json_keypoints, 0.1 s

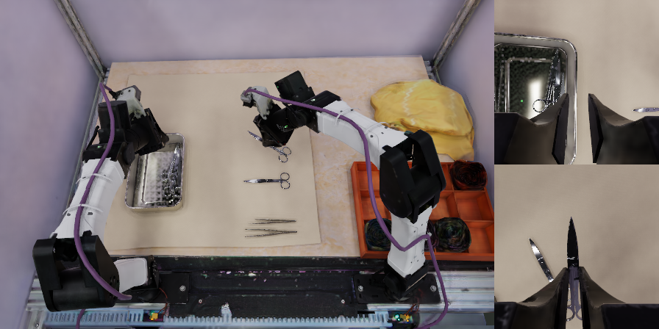R 372 7 119, 21 63 -75, 91 -41 -9, 10. L 350 283 169, 75 -18 -64, 6 -94 35, 18. Camera -162 27 960, 48 3 -88, 1 -100 -3
{"right": {"points": [346.5, -68.4, 208.6, 357.9, 13.3, 120.1, 385.6, 0.9, 117.5]}, "left": {"points": [260.4, 305.5, 245.0, 351.7, 265.5, 175.4, 349.2, 301.5, 162.1]}}

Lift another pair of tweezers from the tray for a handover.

{"right": {"points": [351.6, -63.2, 185.5, 347.3, -11.5, 76.8, 367.1, -14.3, 76.6]}, "left": {"points": [248.6, 341.1, 222.3, 312.6, 326.6, 120.1, 308.8, 363.4, 119.2]}}
